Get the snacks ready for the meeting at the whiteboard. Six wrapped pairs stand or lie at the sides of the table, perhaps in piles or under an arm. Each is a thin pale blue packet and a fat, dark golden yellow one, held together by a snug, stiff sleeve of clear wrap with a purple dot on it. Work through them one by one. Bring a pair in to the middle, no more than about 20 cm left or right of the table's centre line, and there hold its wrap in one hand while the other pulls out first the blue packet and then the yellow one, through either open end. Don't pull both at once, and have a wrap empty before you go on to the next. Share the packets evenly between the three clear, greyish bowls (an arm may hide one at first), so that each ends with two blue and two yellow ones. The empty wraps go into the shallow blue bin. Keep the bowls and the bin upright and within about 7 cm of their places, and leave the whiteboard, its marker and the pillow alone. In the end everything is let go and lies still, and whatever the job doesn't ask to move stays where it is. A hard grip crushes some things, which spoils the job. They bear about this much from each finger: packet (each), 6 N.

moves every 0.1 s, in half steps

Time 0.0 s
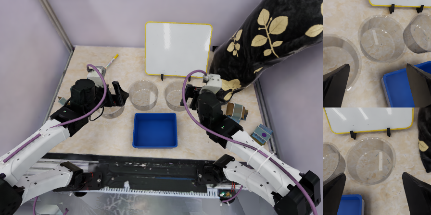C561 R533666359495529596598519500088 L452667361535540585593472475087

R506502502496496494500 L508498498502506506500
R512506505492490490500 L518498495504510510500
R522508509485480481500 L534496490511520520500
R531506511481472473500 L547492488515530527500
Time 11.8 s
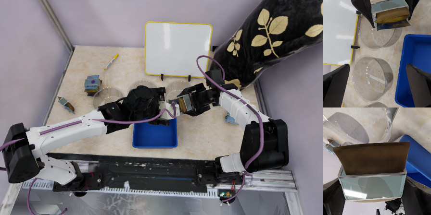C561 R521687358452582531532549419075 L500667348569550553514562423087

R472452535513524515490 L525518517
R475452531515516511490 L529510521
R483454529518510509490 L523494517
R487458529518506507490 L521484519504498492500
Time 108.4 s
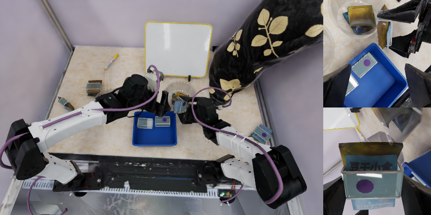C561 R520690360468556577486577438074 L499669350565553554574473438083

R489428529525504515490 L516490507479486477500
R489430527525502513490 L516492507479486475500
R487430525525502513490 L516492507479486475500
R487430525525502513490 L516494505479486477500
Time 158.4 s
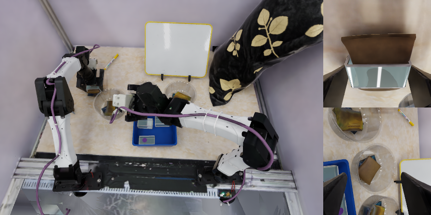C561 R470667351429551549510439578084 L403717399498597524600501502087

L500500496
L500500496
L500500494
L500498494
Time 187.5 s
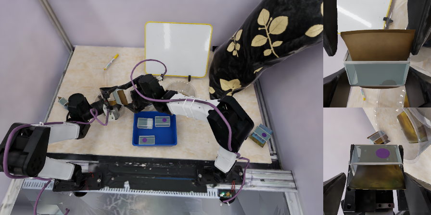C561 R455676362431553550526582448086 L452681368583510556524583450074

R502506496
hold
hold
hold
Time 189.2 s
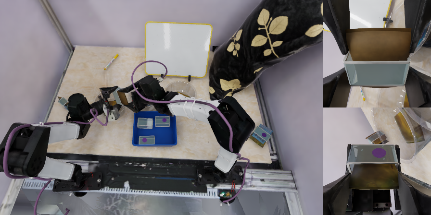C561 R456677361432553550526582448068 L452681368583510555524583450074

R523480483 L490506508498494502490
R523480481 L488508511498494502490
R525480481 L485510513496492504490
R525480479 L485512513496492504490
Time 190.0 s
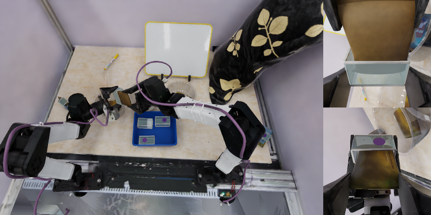C561 R461673357432553551526582449068 L452681368583510555523584451074

R531476479 L473518521494486504490
R533476476 L475518519494488504490
R531478479 L477518519494488504490
R527482483 L483516515494492504490
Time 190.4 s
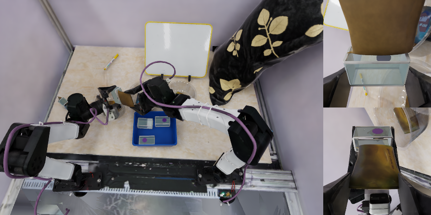C561 R464670355432553551525582449068 L449682370580511559524584451074

R522488489 L490514510494494502490
R520494489 L492510510496496502490
R522496489 L492508510
R523494487 L494506508
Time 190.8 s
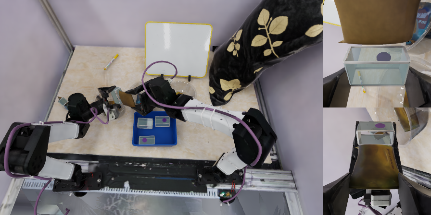C561 R465668354432553551525582449068 L449683370579513560524583450074

R523490487 L496502506
R520492489
R514496491
R512502493
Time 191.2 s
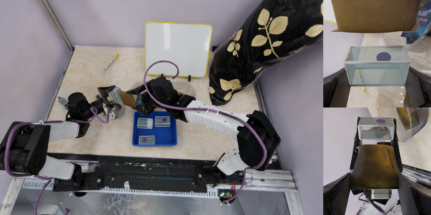C561 R467667352432552551525582449068 L448684371579514560524583450074

R510504494
R510504496
R510502496
R508502494
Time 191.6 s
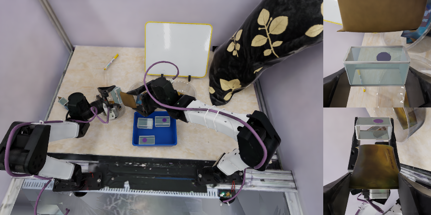C561 R467667352432553550526582449068 L448684371579514560524583450074

R506498496
R504498500
hold
hold
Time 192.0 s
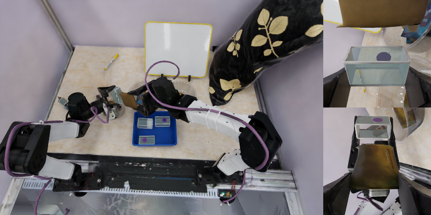C561 R468667351432553550526582449068 L448684371579514560524583450074

hold
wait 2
R506498504500498494500
R514498507502496490500
R519502523505490480500
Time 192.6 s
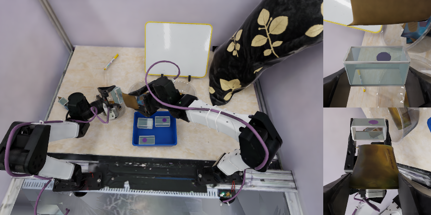C561 R470669352433557548530580448068 L448684371579514560524583450074

R516496541509486472500
R511496554512482467500
R507514560512478463500
R510540552510476457500 L502500502500502504490
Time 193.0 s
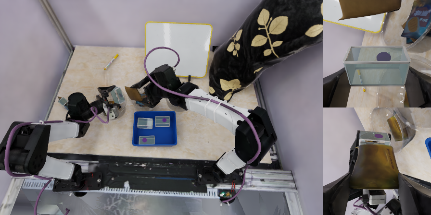C561 R472666359437560549541579455068 L448684371579514560524583450074

R514552549508476454500 L504500504500506510490
R514548549508476456500 L518496499499510518490
R515540553510476455500 L532494490499516524490
R517536555510476457500 L545492476497520530490
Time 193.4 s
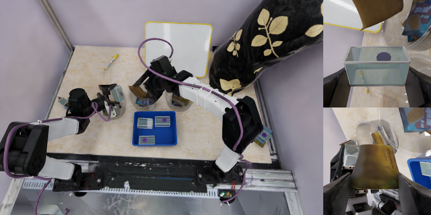C561 R474673368446571545563570465068 L450683373579520558516585450074

R519536557510478455500 L552486463498524534490
R523546557508478454500 L554490453498524536490
R525554557506478454500 L552498448496524538490
R524570547504482458500 L551510436492526542490
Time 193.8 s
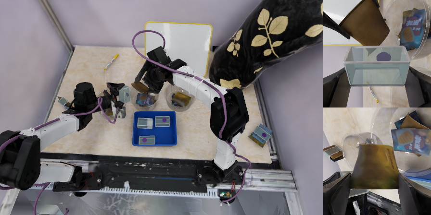C561 R476677377454578543577559476068 L459679368582531548496587450074

R522584537502486464500 L551516430490528547490
R517582521501490472500 L551522426490530549490
R511568516499494482500 L546528424490530551490
R507542514501498488500 L545538426488532553490
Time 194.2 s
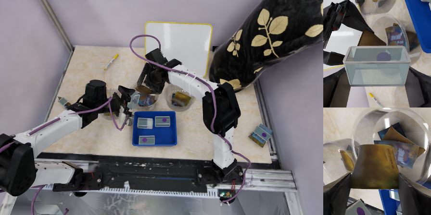C561 R478687380461583540585550481068 L469679360580549535470582451074

R505526512502500494500 L541544428488532553490
R503522512502502494500 L539550432488532553490
R502522510 L537562434487530555490
R502522510 L535566436487530557490
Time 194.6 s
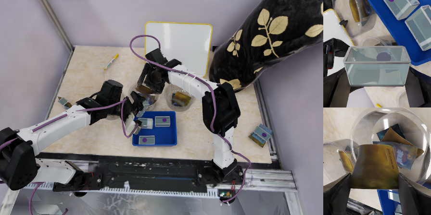C561 R478687380461583540585549482068 L478683352571567520445571457074

R502522510 L533560440489530557490
R502522508 L531554444491530557490
R500516506 L529550445491530557490
R500508504 L525546445489530557490
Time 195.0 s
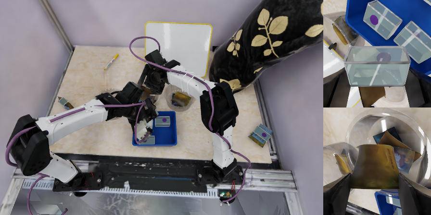C561 R478690381463584541586547481068 L486688347558581510426557465074

L523542445489532557490
L519536443489532557490
L513534439489532559490
L509532436487532561490
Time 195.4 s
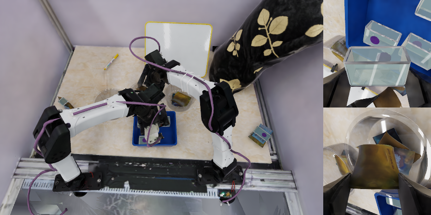C561 R478690381464584541586547481068 L497692341538593500410537479074

L503532434487534563490
L493534436487530559490
L481534439487528557490
L469542443488522551490
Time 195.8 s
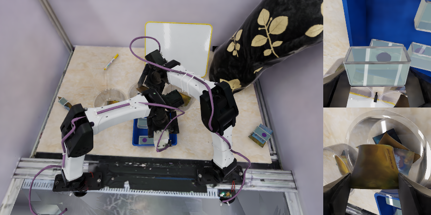C561 R479690381464584541586547481068 L503695336520598494402519490074

L470546451490520545490
L468552457490514537490
L470552463491508528490
L480538459493506522490
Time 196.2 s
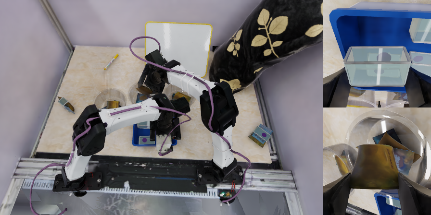C561 R479690381464584541586547481068 L504703333507599491400507497074

L488526455495504516490
L488520455495502516490
L484522455495500514490
L480526457493500514490
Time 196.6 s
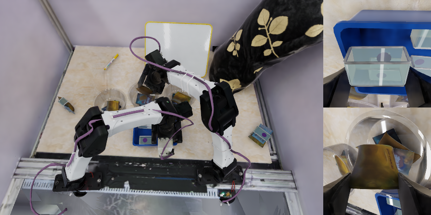C561 R479690381464584541586547481068 L505703330506599492400506499074

L480526459493500514490
L478530461493500514490
L476534465493500512490
L475536469493500512490
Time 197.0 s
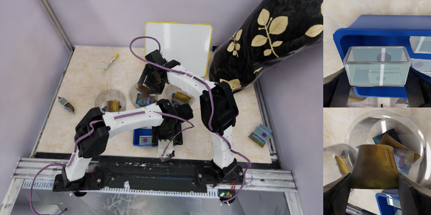C561 R479690381464584541586547481068 L506705329505600492400505499074

L471536471493500512490
L467532474493500512490
L467528474493500512490
L469522473493500512490
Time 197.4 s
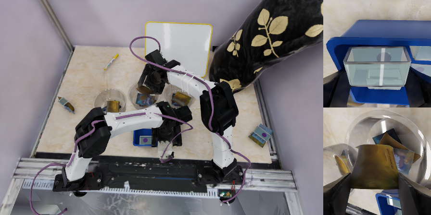C561 R479690381464584541586547481068 L505708328505600492400505499074

L469514473493500512490
L469512473493500512490
L469512473493500512490
L469512473493500512490
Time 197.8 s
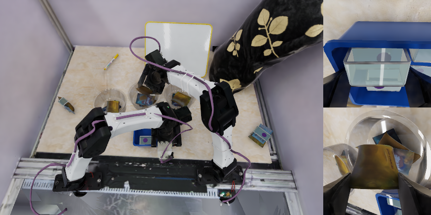C561 R479690381464584541586547481068 L504709328504600491400504499074

L471508475493500512490
L479502481494500508490
L487496487496500506490
L490496490
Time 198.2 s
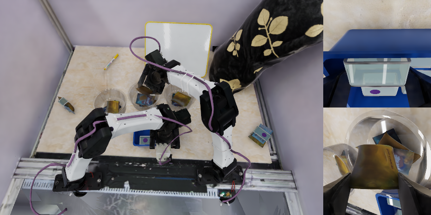C561 R479690381464584541586547481068 L503710326501599490400501499074

L492494494
L494494496
L496494498
L498496498
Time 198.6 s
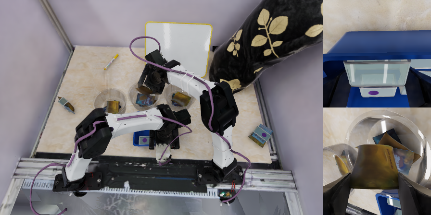C561 R479690381464584541586547481068 L502710325500599489400500499074

L500496500
L500494500
L502496502
L502494502
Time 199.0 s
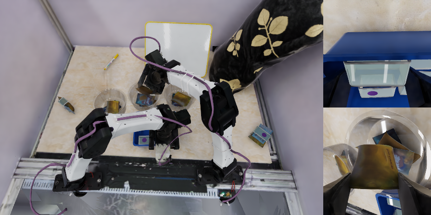C561 R479690381464584541586547481068 L501710325499599489400499499074

L502496502
L502496502
L502496502
L502496502
L502496502
L504498502
L504500502
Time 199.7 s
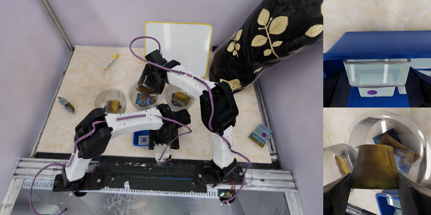C561 R479690381464584541586547481068 L501710325499599489400499499074

L504500502
L504500502
R500498500500500500520 L504500502500500498514
R500498500500500500519 L504498502500500498510
R502490498500500500515 L504486502500500498509
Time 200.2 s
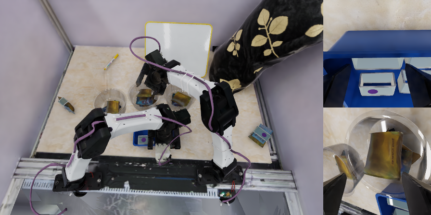C561 R479690381464584541586547481086 L502709325500599489400500499084

R504484496 L502478502
R508466492 L502460502
R511450487 L500444502
R529434483500502500500 L494430502500494496500
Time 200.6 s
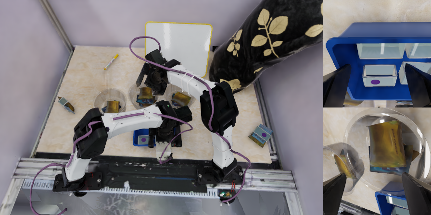C561 R479690381464584540586546480086 L503705326501599490400501499083

R549424478502504498500 L490426502498488492500
R573430473504506496500 L486440503497482488500
R593444472504508492500 L488452505495478484500
R607472467499508486500 L488468511495474480500
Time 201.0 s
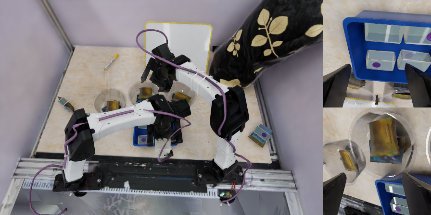C561 R485680379464583543585548479086 L503692325509599491401509494083

R585498470497506484500 L489488513495478486500
R583512470495506482500 L491498512493476486500
R587516468497506482500 L499502514495476482500
R602514465497508482500 L501500516495472478500
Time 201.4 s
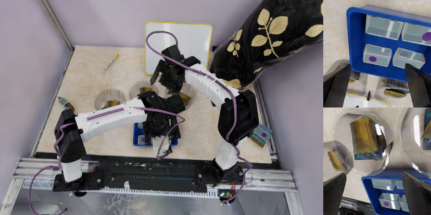C561 R499680375472586543587542474086 L500688326519598491403517482083

R585504472499506484500 L501500516495476482500
R585500476501506484500 L507492520497476478500
R585508472501504484500 L509494520497476478500
R598520461497506480500 L505498520495472476500
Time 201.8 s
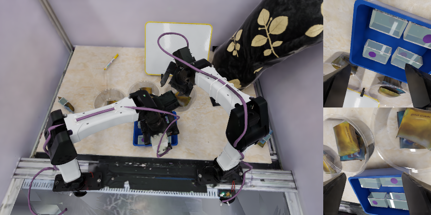C561 R509680374477587544587539470086 L500685327527596492407525474083

R581514468499504484500 L507500520495478480500
R583508472501506484500 L509496522495476478500
R585512468499506482500 L511494522495476476500
R596518461499508480500 L509494522495472474500
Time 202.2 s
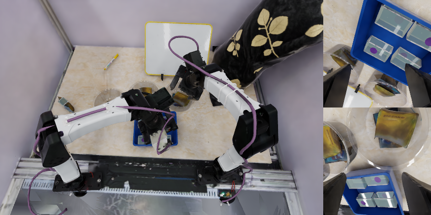C561 R520682370483588545588534467086 L499682328537593494413532464083

R581514470499506482500 L509496520497478478500
R580514466499506482500 L513490521497478476500
R582514466497506482500 L513490523497476474500
R596520459497508480500 L511490525495472472500
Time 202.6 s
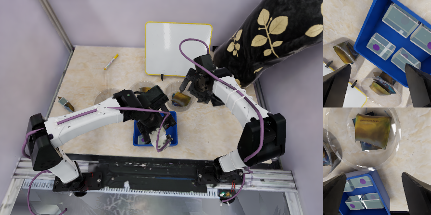C561 R533683367491588546588529462086 L498679330547588498422541453083

R580516466497506482500 L511494525497478478500
R580516464497504480500 L513488527497476476500
R580518462497504480500 L515490527497476474500
R594522456495508478500 L511490527495472472500
